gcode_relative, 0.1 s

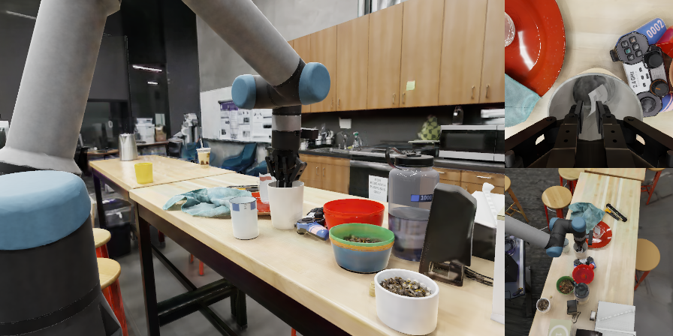R 580 36 109, 2 9 -100, -18 -98 -9, 16. Camera -105 -403 291, 77 61 -15, 62 -79 -5

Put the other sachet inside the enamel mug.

G91 G1 X0.3 Y0.2 Z-4.9
